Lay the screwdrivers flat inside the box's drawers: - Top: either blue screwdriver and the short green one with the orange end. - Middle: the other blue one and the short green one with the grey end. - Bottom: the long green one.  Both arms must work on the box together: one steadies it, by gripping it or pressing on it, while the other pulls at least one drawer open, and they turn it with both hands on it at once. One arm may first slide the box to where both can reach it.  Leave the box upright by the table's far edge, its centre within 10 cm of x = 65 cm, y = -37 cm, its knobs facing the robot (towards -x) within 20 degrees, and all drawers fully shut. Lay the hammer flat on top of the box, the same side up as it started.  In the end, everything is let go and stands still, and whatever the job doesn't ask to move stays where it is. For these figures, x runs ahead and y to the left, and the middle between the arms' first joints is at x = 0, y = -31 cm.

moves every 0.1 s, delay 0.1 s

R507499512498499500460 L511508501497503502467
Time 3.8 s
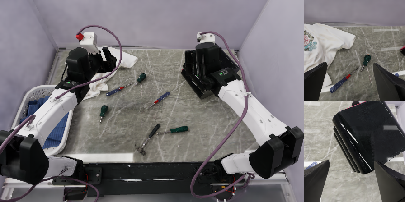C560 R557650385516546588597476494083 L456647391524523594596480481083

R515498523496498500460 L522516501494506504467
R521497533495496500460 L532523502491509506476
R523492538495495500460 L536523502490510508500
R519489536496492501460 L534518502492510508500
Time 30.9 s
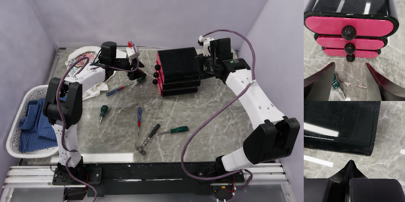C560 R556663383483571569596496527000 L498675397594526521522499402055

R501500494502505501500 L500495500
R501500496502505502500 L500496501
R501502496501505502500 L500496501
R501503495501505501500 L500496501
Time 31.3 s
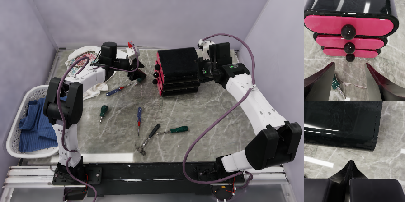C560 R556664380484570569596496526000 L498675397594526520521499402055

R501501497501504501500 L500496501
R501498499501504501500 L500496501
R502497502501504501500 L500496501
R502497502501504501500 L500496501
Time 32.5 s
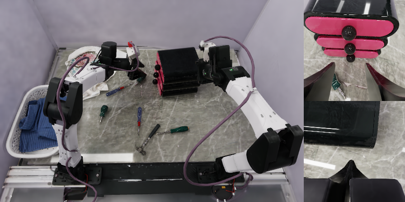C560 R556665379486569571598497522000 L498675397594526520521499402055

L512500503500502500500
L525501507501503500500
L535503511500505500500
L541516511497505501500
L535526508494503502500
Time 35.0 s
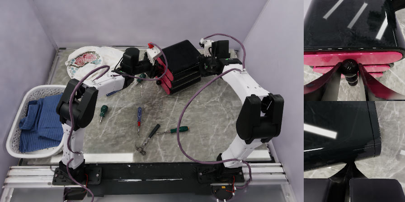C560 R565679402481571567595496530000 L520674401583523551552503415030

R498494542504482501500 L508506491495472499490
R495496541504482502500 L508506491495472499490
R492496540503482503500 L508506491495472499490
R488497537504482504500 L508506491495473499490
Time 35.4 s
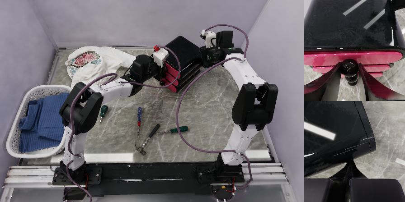C560 R568678415475570567592495540000 L524674401565523572574502432030

R486498536505482505500 L508506492496474499490
R483499534505482506500 L510505495496474499490
R480499535505482506500 L511505498497473498490
R477499534507482508500 L512505499497473498490
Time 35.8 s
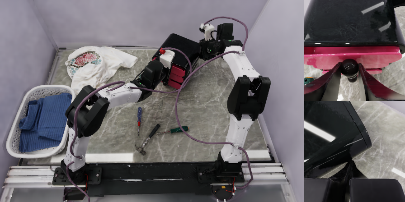C560 R567678425467566567587494548000 L526674400547524585587501451030

R474500532508482509500 L511505499497473498490
R470500529509483511500 L510505500497473498490
R467499530510483512500 L509505500497473498490
R467498527511484512500 L506505500498475498490
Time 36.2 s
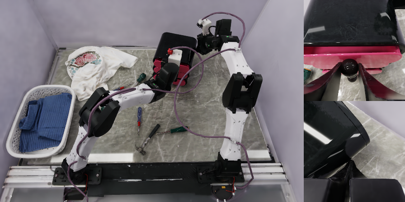C560 R563678437456558568582495557000 L531674402521525595598501479030

R467497523511484512500 L504505499498478498490
R470496516510486511500 L501505498498483498490
R473494512509488511500 L500506498498487499490
R477494507507490509500 L499505497499491499490
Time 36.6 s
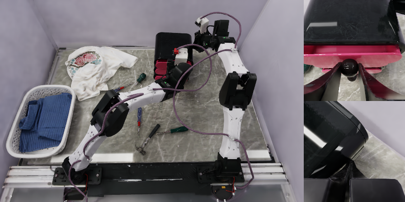C560 R559679443448550569578495562000 L533674403505525597600500494030

R480495503504492507500 L498506497499494499490
R493494496502493506500 L498505497499496499490
R505492489501493505500 L497505498
R506481485501493505500 L497505498
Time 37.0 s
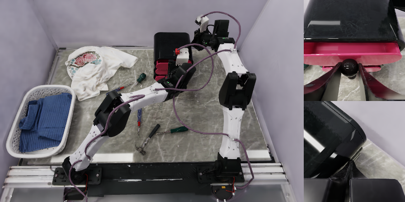C560 R558677445444544570576495565000 L534674403501525597600500499030

R505467482502494504500 L497505499
R503447482505496503500 L498505499
R500436481507496502500 L497505499
R493438479504499501500 L497505500
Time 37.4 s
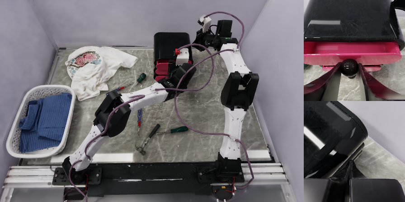C560 R559673442442543569575496566000 L534674402501525597600499500030

R489446479501502501500 L498505500
R481464480494508499500 L499505499
R473476482490513498500 L500505499
R476484485491511498500 L500505500
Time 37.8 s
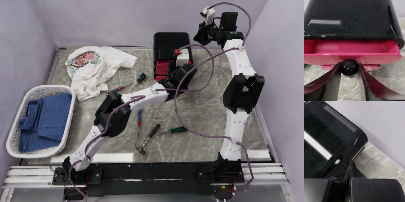C560 R555660438446544572578495562000 L534674402500525597600498501030

R480490485490513498500 L500504500
R490492487491515497500 L500504500
R494491488492516497500 L500504500
R496486490495512498500 L500504499
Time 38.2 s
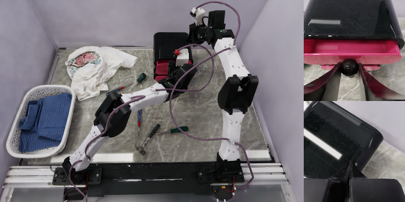C560 R549663436454552572584498555000 L534674402500525597600498501030

R494483489497510498500 L500504500
R495481490498509498500 L500504500
R496481490498509498500 L500504499
R495481490499509499500 L500504500
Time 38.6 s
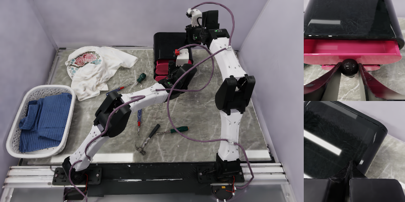C560 R546664434464558573589498546000 L534674402500525597600498501030

R494482490499508499500 L500504500
R495484489498508499500 L500504499
R497485490499507499500 L500504499
R499484492500505499500 L500504499
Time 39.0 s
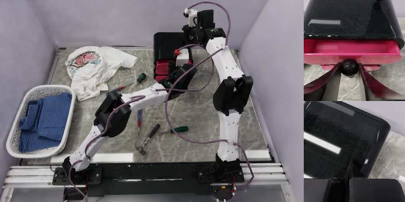C560 R544664433469560573591497541000 L534674402500525597600498501030

R500482494501503500500 L500503499
R501481494 L500503499
R501480495 L500503499
R500480495 L500504499
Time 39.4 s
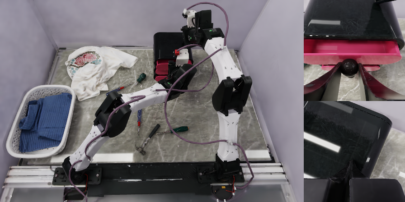C560 R544665432471562573592497538000 L534674402500525597600497501030

R500482496 L500503499
R500486496 L500503499
R499492498 L500503499
L500503499
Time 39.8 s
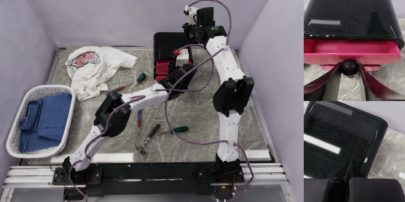C560 R544660431471560575592497538000 L534674402500525597600497501030

R499505500 L500503499
R499507500 L500503499
R499506501 L500503499
R499506501 L500502500
R499506501
R500506501
R500506501
R500506501
R500506501
R500506501
R500505501
R500505501
R499515503
R498524504501500500500
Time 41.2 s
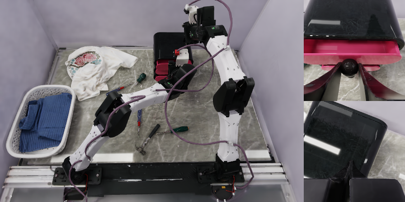C560 R544659431471560575592497538000 L534674402500525597600497501030

R498525504
R498514504
R499505503503500501500
R499508501
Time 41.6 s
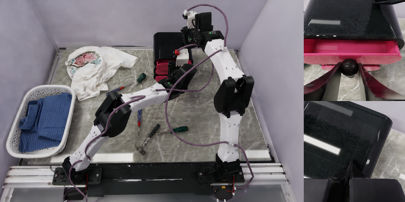C560 R543665432471558576592497538000 L534674402499525597600497501030

R500511498
R500514496
R501515495497500500500
R501515495496500499500
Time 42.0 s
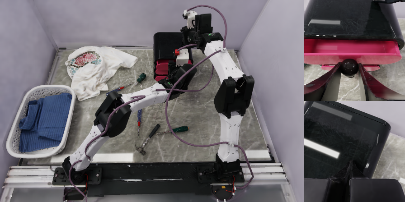C560 R543665433471555578592496538000 L534674402499525597600497501030

R501515494495500499500 L501501487
R501515494495500499500 L501502474
R501515494495500499500 L500502463
R501515494495500499500 L498502456
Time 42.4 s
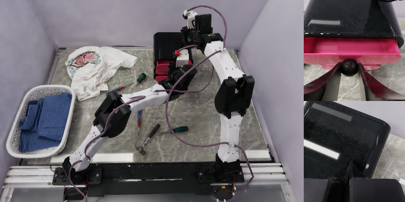C560 R543665433470555578593496538000 L534674399500525597600497501030

R501515494495500499500 L498502455
R501514494494500499500 L498502456
R501514494494500499500 L498501455
R501514494494500499500 L498501455
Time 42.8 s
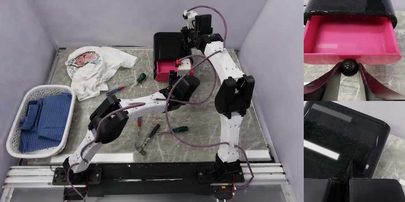C560 R543665434470555578593496538000 L534675387500525597600497501030

R501514494494500499500 L498501454
R501514494494500499500 L498501454
R501513495495500499500 L497501460
R501512495495500499500 L497500466
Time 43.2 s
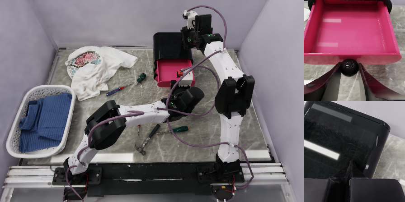C560 R543665433470555578593496538000 L535675375499524597600497502030

R501512495496500499500 L496500478
R501512495496500499500 L495500487
R503498493496500499500 L495499491
R504484490496500499500 L495499491
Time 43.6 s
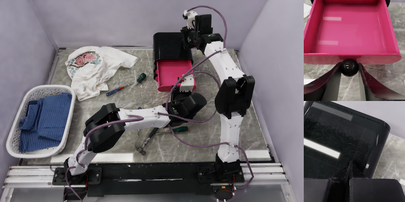C560 R543665433470555578592496538000 L535675370498524597600497502030

R505471487496500499500 L495498487
R506459488 L496496486
R504461497 L496492485
R503463505507500501500 L496486486
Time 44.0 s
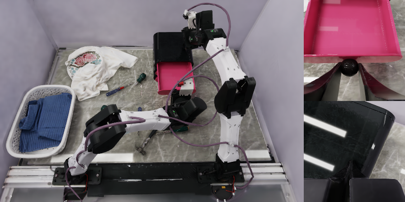C560 R544663426472566569592499539000 L535680366499527596600499501030

R502466510511501502500 L497482489
R501464516514501502500 L497479492
R500464518515501503500 L498477494503500498490
R500464518515501503500 L498476494503500498490
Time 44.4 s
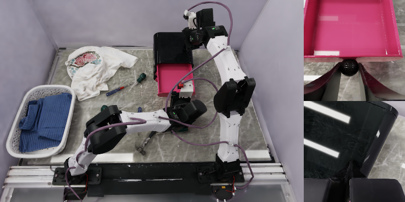C560 R545663424472569567592500539000 L535681365499528596600499501030

R500465518515500503500 L498476494503500498526
R500466518514500503500 L498475494503500498526
R500469516513500502500 L498475495503500498524
R500475513511501502500 L503467502505498491500
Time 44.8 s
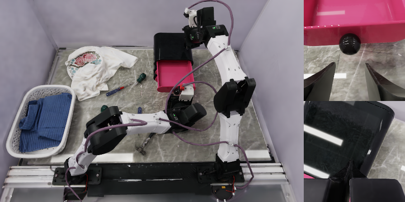C560 R544660426472566570592499539000 L533685362499531595600509499054

R499485510508500501500 L504463509507497486500
R500492505505500501500 L505468510506497487500
R500495502 L505478510505497489500
R500495485499500499540 L505489509504497492500
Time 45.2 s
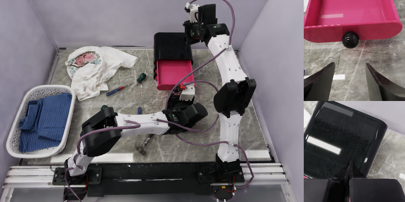C560 R544655429471559575592497538000 L534678360501529596600505498055

R499493469496500498540 L504496507502498495500
R499489457494500498540 L503489496501499496500
R499484452495501498513 L502482484
R497488448494500498508 L493475480498501500506
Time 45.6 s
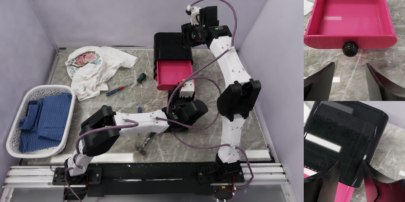C560 R545654423472561574593497538044 L534674362500526597600499501055

R496497446491500497500 L483469479496502502506
R497505447489500497500 L475465480495503503505
R498510448489500497500 L470467484494503503500
R499514446488501497500 L467476486492505504500
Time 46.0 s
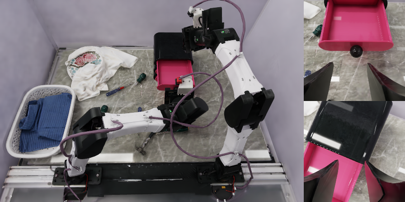C560 R545649409473563573592497538049 L530663359500526597600497501061

R499513445488501497500 L466487487489506506500
R498511446489501497500 L462498491486508509500
R497512446489501497500 L458507495484508510500
R496514446488502497500 L457516498481510511500
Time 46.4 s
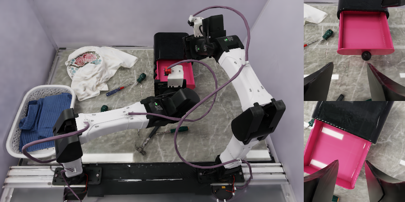C560 R545650394474568568593497538049 L520650357503530595600495499061

R496515446487503497500 L458521499479512512500
R493515447486505498500 L462528503478515511500
R491515447485506498500 L466534506477517511500
R488516447485507499500 L473540510477519509500
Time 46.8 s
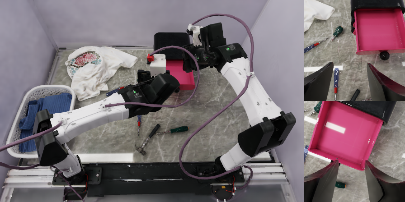C560 R542650381475572565593499536049 L506648361506542591600498494061

R486517448484508499500 L480542513477521507500
R485522449484510498500 L486543515478522504500
R484524452483511497500 L490542516480523502500
R482531457484512496500 L494539518483524500500
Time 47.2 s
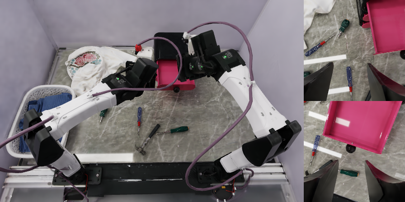C560 R536650368477577560595504532049 L495655370513556582599499485061

R481535462485513495500 L498538520485525498500
R480539468486514495500 L504539523488524497500
R479539474488514494500 L507542526489523496500
R477541482490513493500 L511544527491522496500
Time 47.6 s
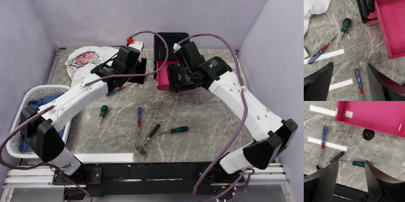C560 R526657357481582554597508523049 L488661381526564573595495471061

R476546487490513492500 L513542528493521495500
R474548491491512492500 L515538529495519494500
R473546495493511492500 L516534530496518493500
R472543498496510493500 L517532531498516493500
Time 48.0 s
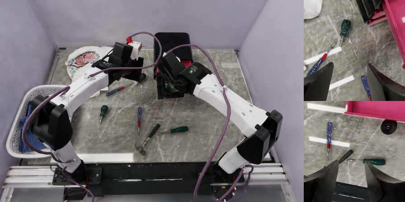C560 R516667354488586549599506514049 L486672390535568565591491461061

R471542499497509493500 L518530532499515493500
R471540500498509494500 L518531530500513493500
R471538501499509494500 L519533529499512493500
R470536502500508495500 L519536528499511494500
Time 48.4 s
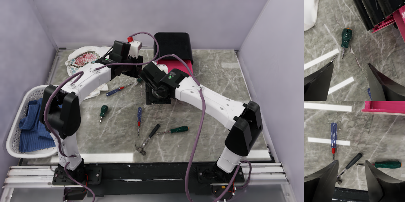C560 R507677353493588547600503509049 L487679399541567563589488455061

R469534502502507495500 L518537527499511494500
R472532501502507496500 L516537524499510495500
R477530501502506495500 L515534519499510495500
R482527501501505495500 L514529515500509495500
